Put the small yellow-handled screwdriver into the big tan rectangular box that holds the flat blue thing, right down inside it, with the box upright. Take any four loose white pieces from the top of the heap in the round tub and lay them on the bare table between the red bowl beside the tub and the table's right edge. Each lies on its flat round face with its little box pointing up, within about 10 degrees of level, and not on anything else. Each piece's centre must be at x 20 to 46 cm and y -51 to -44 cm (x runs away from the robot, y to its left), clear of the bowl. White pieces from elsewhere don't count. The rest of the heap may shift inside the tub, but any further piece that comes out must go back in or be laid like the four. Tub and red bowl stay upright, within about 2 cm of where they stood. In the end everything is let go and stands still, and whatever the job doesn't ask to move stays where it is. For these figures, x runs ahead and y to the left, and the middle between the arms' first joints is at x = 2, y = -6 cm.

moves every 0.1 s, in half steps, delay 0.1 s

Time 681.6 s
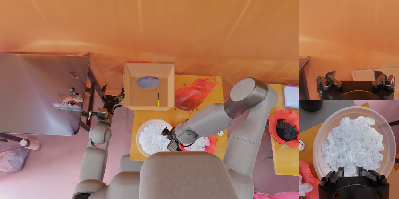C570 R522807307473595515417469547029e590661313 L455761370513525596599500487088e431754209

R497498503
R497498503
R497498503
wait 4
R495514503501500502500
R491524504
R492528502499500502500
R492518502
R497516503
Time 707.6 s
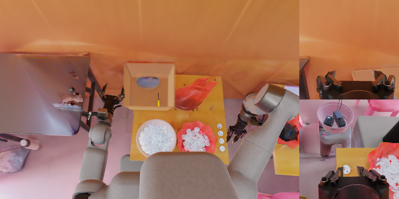C570 R616802295483585451401486510033e605656305 L455761370513525596599500487088e431754209

done
